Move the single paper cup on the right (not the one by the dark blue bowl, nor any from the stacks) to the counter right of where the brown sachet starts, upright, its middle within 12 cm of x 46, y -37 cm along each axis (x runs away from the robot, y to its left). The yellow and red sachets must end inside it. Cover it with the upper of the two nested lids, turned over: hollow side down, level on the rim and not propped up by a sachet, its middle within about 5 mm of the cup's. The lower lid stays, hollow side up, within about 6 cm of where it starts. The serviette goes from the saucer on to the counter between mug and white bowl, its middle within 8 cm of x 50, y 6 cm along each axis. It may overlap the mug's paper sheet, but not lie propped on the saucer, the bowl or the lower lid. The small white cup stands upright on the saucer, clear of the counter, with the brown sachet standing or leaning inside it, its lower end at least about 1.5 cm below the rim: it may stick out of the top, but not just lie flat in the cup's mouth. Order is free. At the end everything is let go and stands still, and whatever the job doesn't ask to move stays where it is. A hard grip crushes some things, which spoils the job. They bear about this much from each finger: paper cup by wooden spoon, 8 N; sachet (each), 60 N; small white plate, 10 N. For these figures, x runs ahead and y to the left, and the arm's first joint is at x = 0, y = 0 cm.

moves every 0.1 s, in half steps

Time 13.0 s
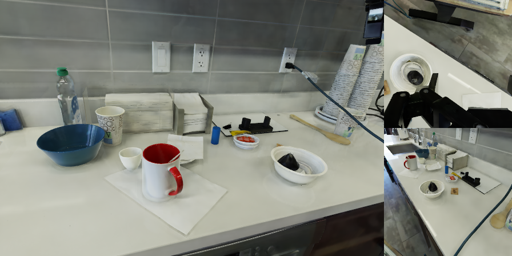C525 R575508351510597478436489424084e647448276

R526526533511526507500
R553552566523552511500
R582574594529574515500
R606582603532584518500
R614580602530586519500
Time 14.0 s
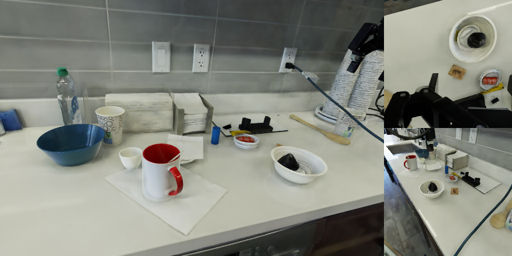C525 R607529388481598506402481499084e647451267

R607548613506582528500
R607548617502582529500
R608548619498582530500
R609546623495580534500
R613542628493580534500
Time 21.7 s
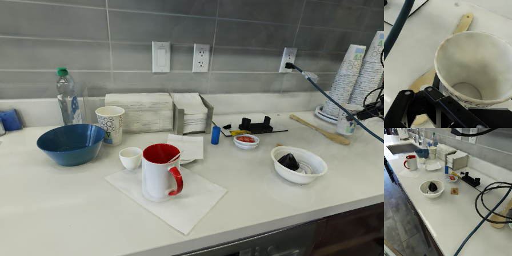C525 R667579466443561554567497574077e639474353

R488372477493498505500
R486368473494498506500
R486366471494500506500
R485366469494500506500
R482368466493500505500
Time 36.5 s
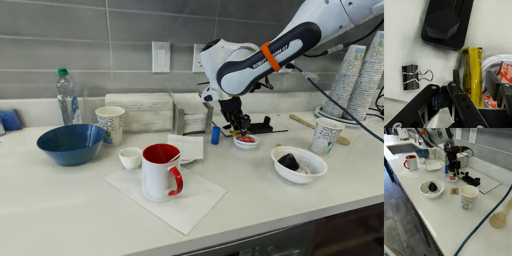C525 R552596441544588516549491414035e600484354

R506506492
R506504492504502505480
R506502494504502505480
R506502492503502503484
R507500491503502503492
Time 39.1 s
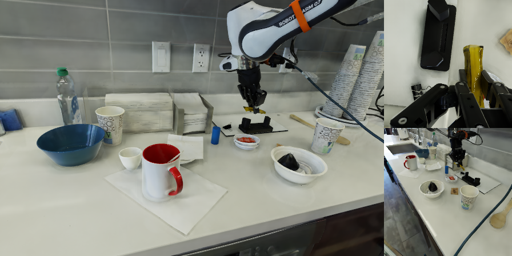C525 R564571441532594512538498408019e612468344

R645404449492528539490
R645414443493530541490
R649434441494532544490
R651450442495534546490
R655478446496534548490
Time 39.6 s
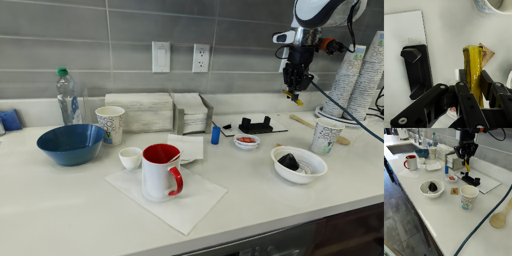C525 R593556434507600502516501401019e626453327

R658498449498536549490
R655514452498536549490
R652522455498536549490
R598516470502524535490
R546506486503510520490
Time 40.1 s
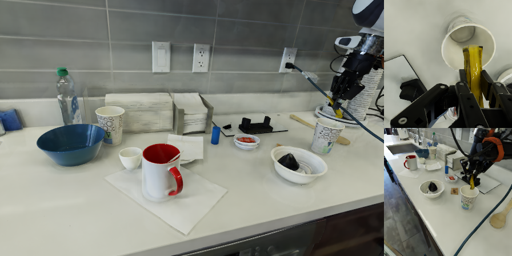C525 R623559426480598500491498400019e632449316

R499496496505500509490
R475490502506496506490
R476490504506496504490
R482490504506496504490
R491494503
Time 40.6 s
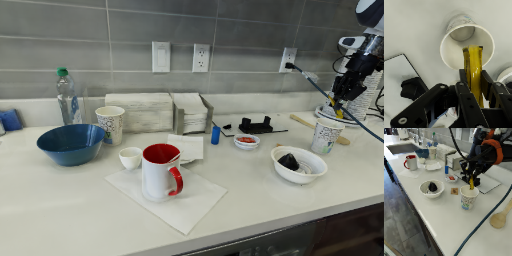C525 R622559426477597501491499400019e632448315

R496496501
hold
hold
hold
hold
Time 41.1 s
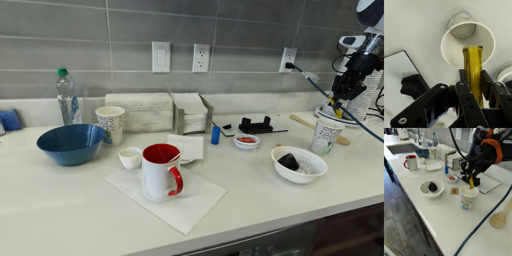C525 R621558426476597502492500400019e632448314

R496528501
R492556501
R490554501
R492564503
R498564507
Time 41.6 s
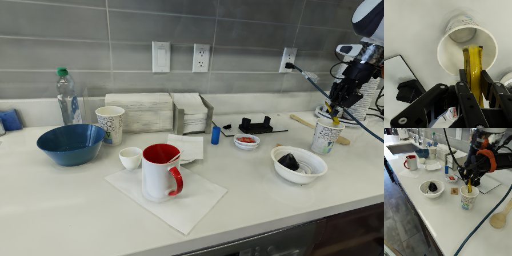C525 R620566425477597503492501400019e632449316

R501562508
R501548508
R499542509
R497536510
R497532510
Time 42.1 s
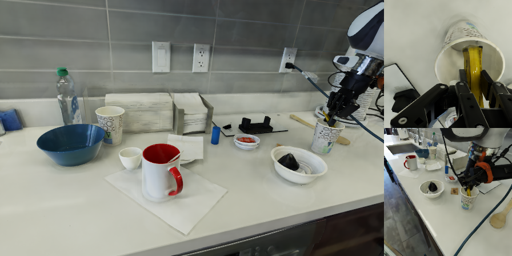C525 R621573425477597503492501400019e633450320

R497532510
R499530509
R498530507
R496530508
R496528508
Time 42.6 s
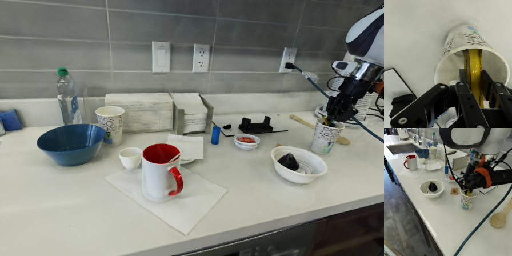C525 R622577425477597503492501400019e634451322

R496522508
R496516508
R494512508
R494508508
R494508508498500501514
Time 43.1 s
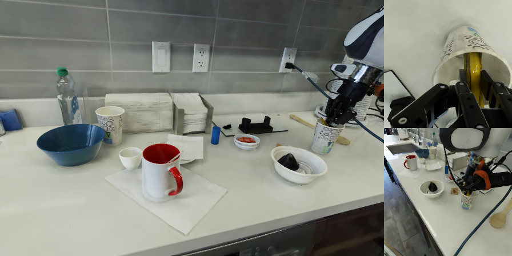C525 R621579425477597502492500400019e634451324

R497504510498500501514
R499502509498500501514
R501498508500500500505
R500498506
hold
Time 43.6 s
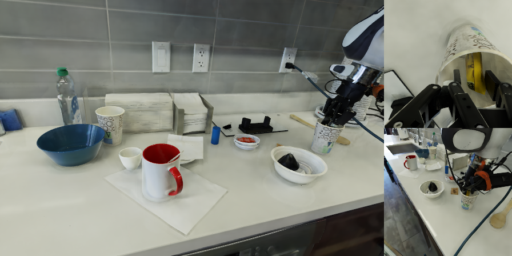C525 R621580426476597502492500400033e635452325

hold
hold
R501500496
R501500496
R501500496
R501500496
R501500496
R501500496
R501500496
R501500496
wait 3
R506464498
R509426497
R479418501
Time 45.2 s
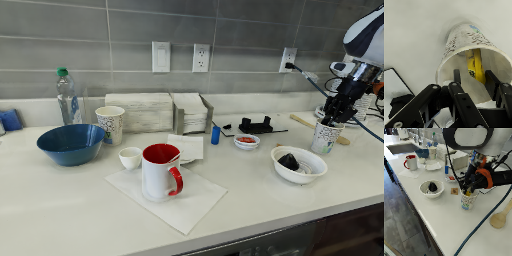C525 R621576426476597501493499400033e634452324

R446422504
R399460504501502497511
R365498503501502497511
R347524505501502497508
R345538512
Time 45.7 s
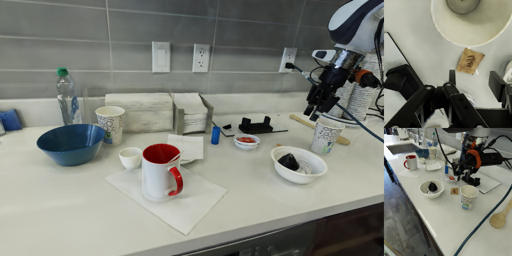C525 R601570426478597501493499400044e630451321

R347546518
R349548523504502499500
R349546530
R346544533
R342544534504504501500
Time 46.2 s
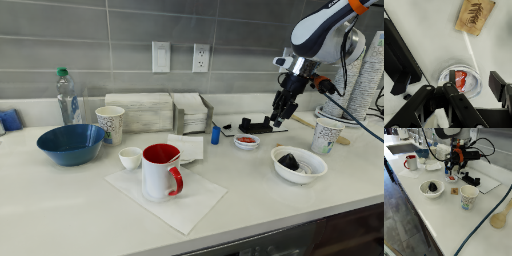C525 R572578426480598501493500400044e624455330

R341546535504504501500
R386534532
R432522528
R476510529503504503500
R497502529505504502500
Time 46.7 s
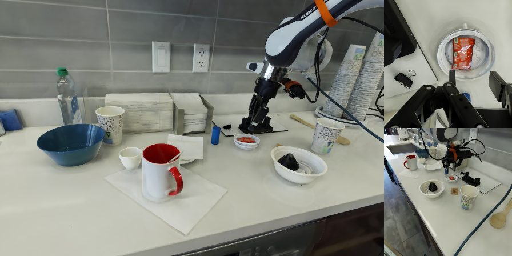C525 R555583427481598501493500400044e619460337

R501500521
R498500507
R497502499
R496502495
R496500495
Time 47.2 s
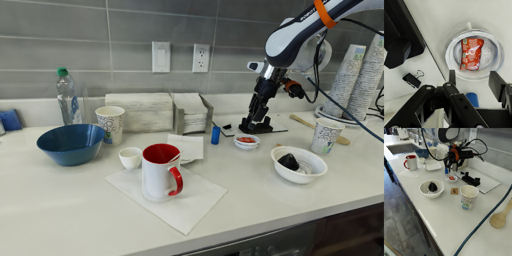C525 R555583431480598504492502400044e619461339

R497500492
R498500494
R498500494
R501500496
R502500495
R503500497
R503500497
R503500497
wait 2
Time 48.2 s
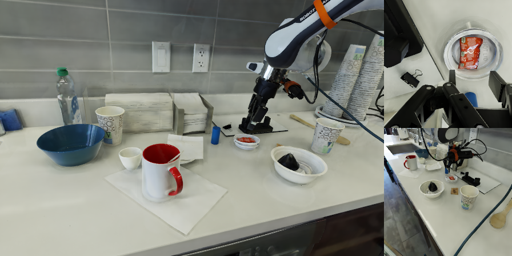C525 R555583430480598504492502400044e619461339

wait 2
R505520496500494500500
R506540492500490500500
R506546492500488500500
R502550495501488502500
R500548500501488502500
R499536503501490502500
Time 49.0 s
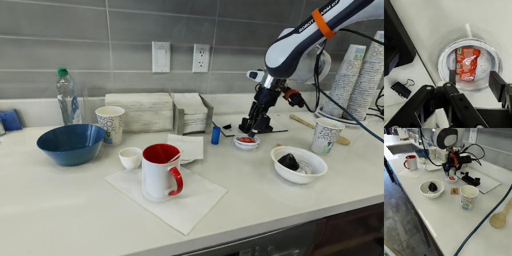C525 R556590428480598503495502400044e619462341

R498532505501492502500
R498530505501492502500
R498528505503494501500
R498522505500494500500
R498522505
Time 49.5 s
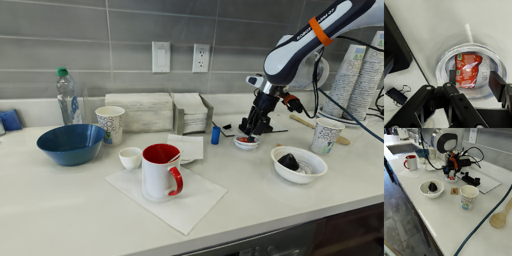C525 R556594428480598503496502400044e618464343

R498522507
R498526507
R497526510
R497522510
R499516509
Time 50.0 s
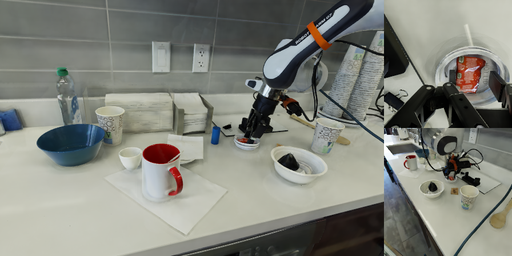C525 R556597427480598502497502400044e618465344

R499512509
R500508511
R500508511503496501460
R498506511503496501460
R496504508500498500460
